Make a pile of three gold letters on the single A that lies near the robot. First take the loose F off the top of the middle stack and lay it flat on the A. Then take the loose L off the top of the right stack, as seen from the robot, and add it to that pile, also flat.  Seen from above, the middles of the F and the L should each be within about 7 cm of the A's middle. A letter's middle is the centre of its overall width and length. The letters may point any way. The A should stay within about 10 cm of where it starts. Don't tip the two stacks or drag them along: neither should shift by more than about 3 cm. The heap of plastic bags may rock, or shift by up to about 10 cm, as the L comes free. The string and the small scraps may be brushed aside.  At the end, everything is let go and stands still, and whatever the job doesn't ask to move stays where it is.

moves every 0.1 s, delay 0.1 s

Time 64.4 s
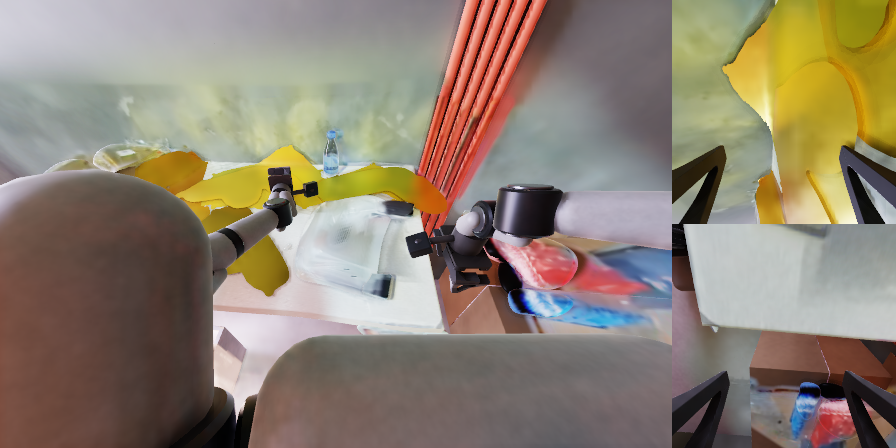C546 R559614321500600499501501600089e614527268 L453620415487534593505594466089e442570295

L499498516
L498499518
L499499518e519501511
L501498512501500500470e513504506
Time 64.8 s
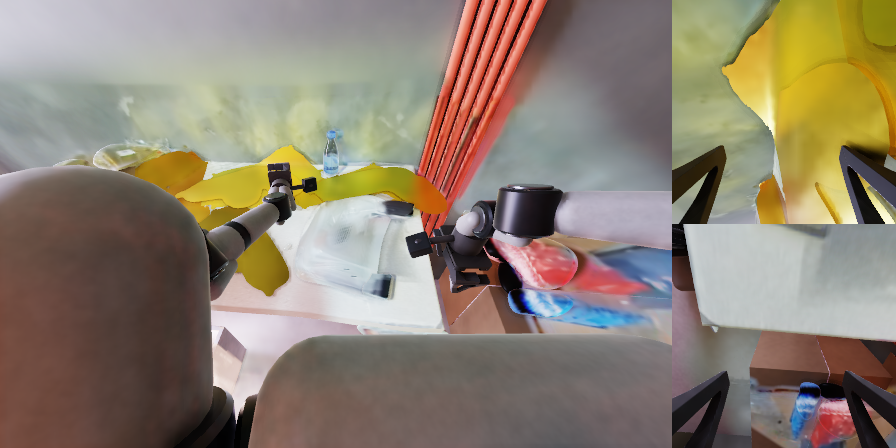C546 R559614321500600499501501600089e614527268 L451619421486534593504594466089e446570298

L504497505503500499470
L505500498503501500462
L501500496504500501481
L499499495504500501471
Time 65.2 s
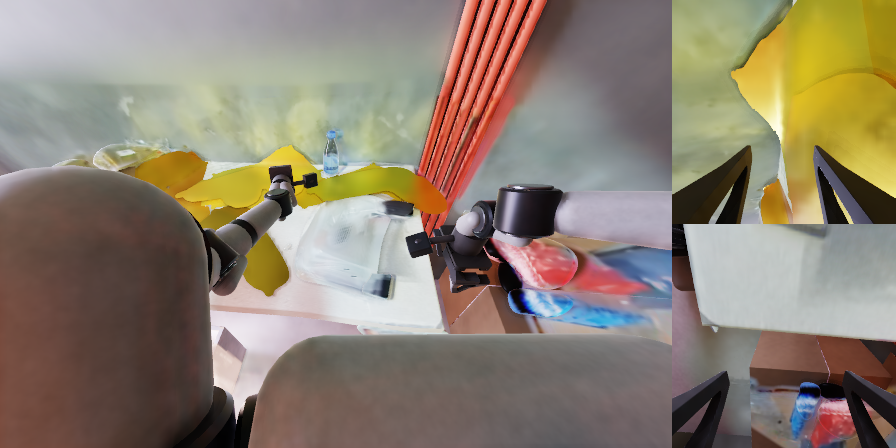C546 R559614321500600499501501600089e614527268 L453618422487530594505595470033e448571298

L499497495505500501482
L498497494505499502470
L499499494504499502482e497513491
L500501496502500501493e498511492
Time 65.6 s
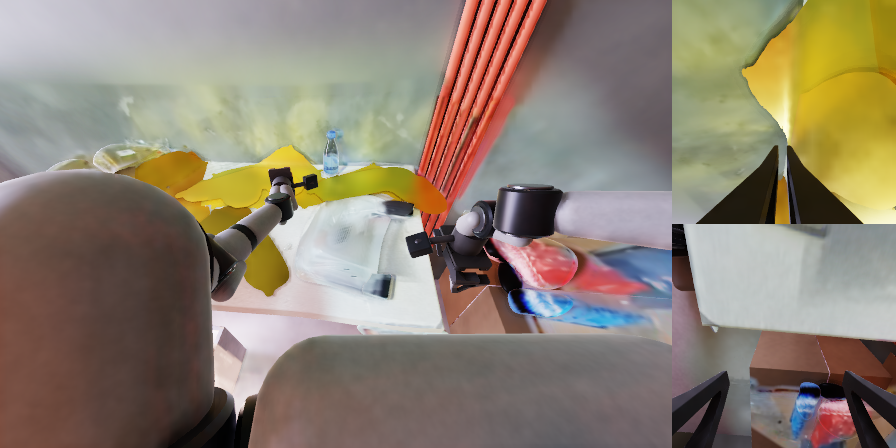C546 R559614321500600499501501600089e614527268 L453616420486523596503597477000e448573297

L498502497
L501496494501500500500
L500489489
L500488486502500501500
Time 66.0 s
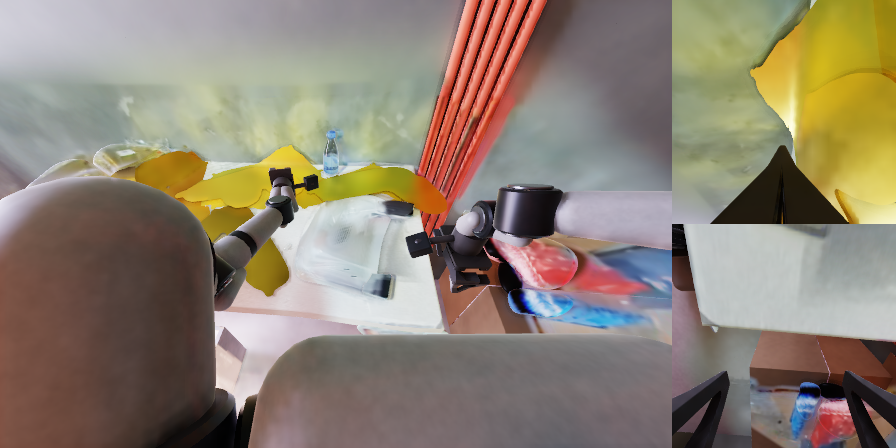C546 R559614321500600499501501600089e614527268 L454612418486520597503598480000e445575294

L497491485
L496498490
L497502495e497506494
L499503498e500506496
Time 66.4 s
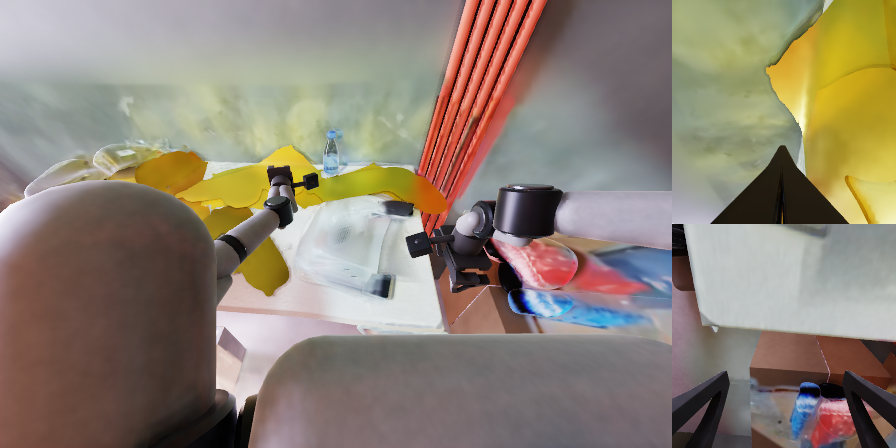C546 R559614321500600499501501600089e614527268 L453610415486520597503598480000e441575291

L499503498
hold
hold
L502499500
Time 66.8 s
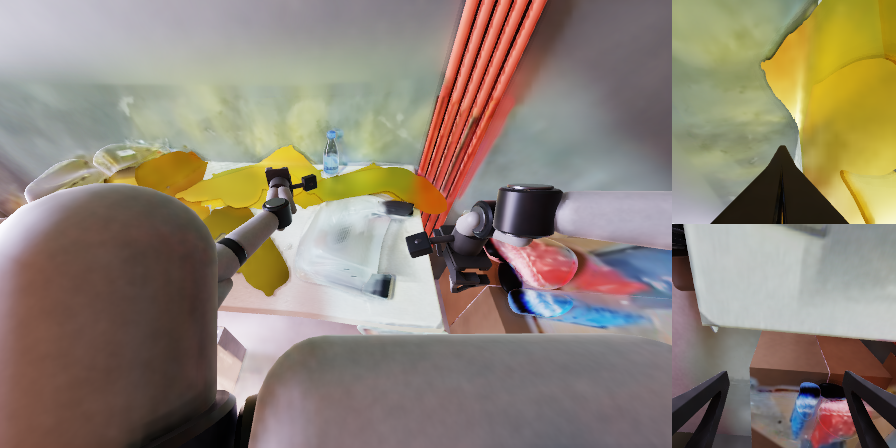C546 R559614321500600499501501600089e614527268 L453611415485520597503598480000e441577290

hold
hold
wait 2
L502501494499500500522
L503502487498500499522
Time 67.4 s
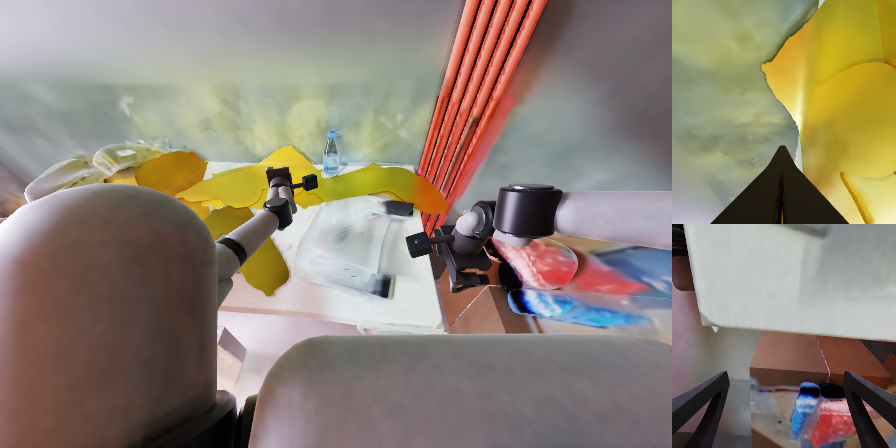C546 R559614321500600499501501600089e614527268 L454610415486520597503598480003e440576289

L501504483496500499540
L496508481495499500525
L497507481495499500534
L499506482495499500522
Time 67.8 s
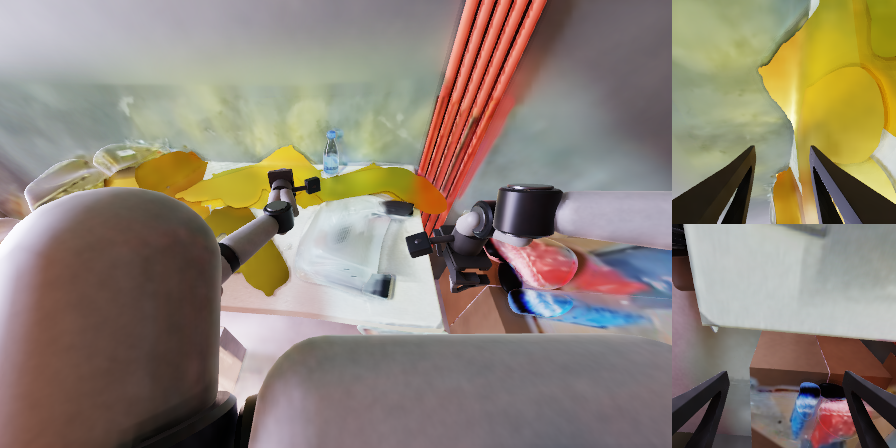C546 R559614321500600499501501600089e614527268 L456611408487525596504597475051e435576286

L499509480494499500538
L499512479493499499527
L497519490494499499516
L494523502496499500500
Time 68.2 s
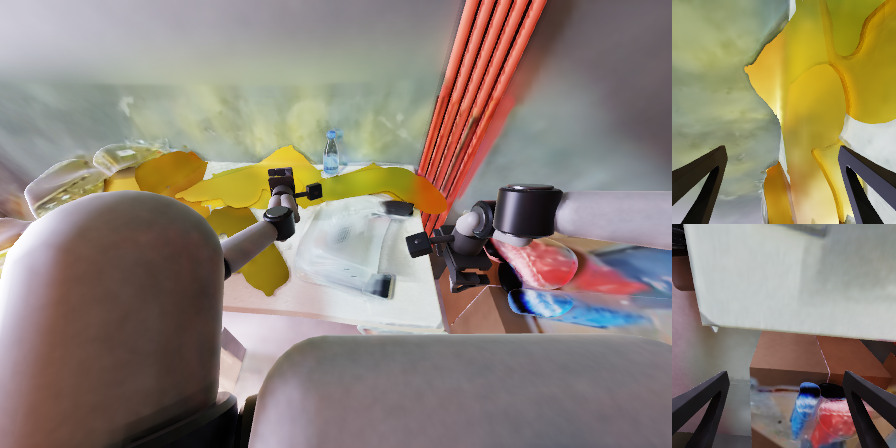C546 R559614321500600499501501600089e614527268 L457614402487532594505595468088e433576283

L494519510
L498510513
L499501509
L499499504
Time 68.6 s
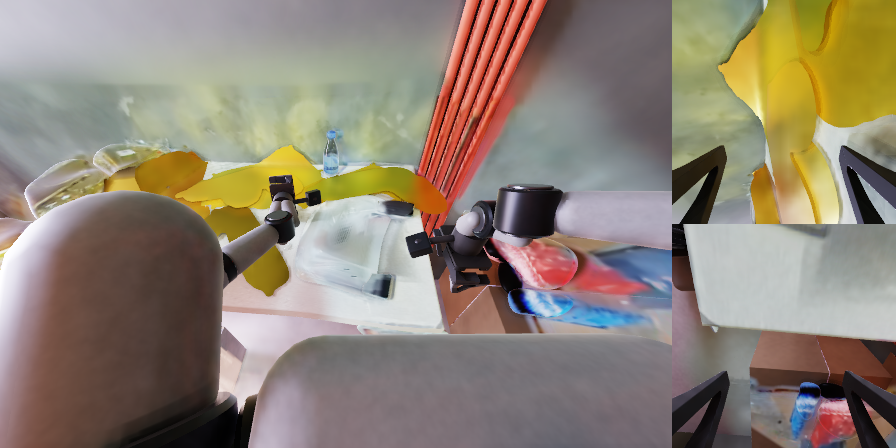C546 R559614321500600499501501600089e614527268 L456622404487536592506593465088e435577284

L498498502
L498498502
L498498502
L498498502
L498498502
L499498502
hold
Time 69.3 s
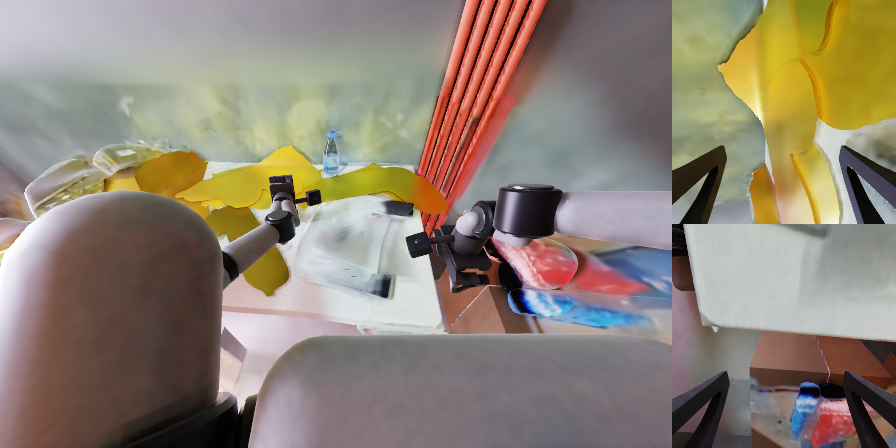C546 R559614321500600499501501600089e614527268 L456621404486536592506593465088e435578285

hold
hold
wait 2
L499500504
L498501507
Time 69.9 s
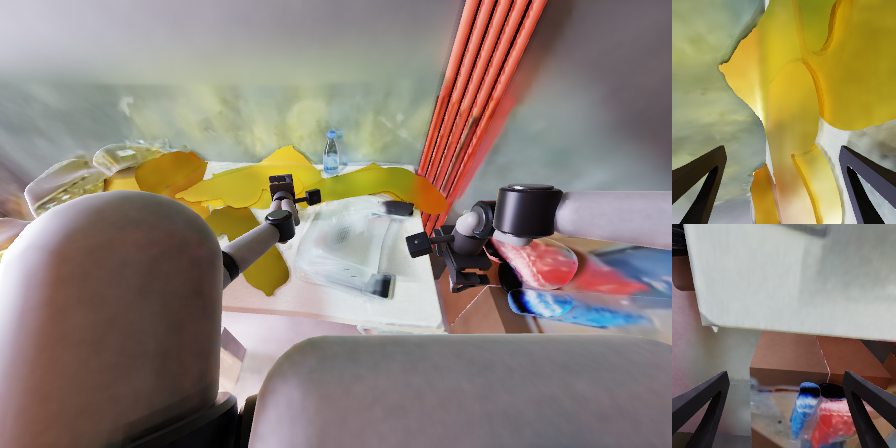C546 R559614321500600499501501600089e614527268 L456621405486536592506593465088e436577285

L498500509
L499500508
L500500506
L500500505
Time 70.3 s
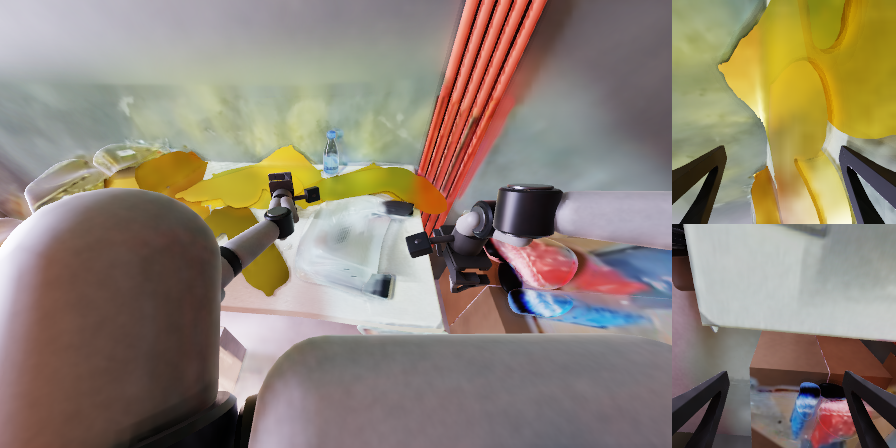C546 R559614321500600499501501600089e614527268 L455621408486535593506594465088e438577287

L500501506
L499500506
L500500504
hold
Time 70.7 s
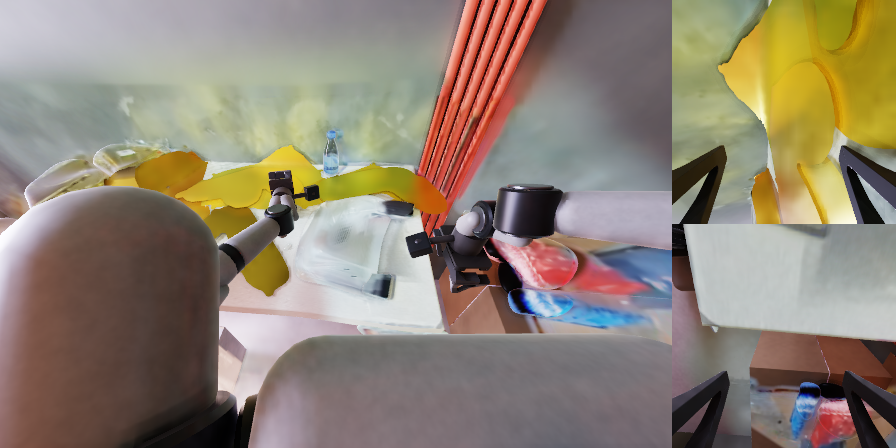C546 R559614321500600499501501600089e614527268 L454621410486535593506594465088e439577288

hold
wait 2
L500501503
L499502506
L499501506
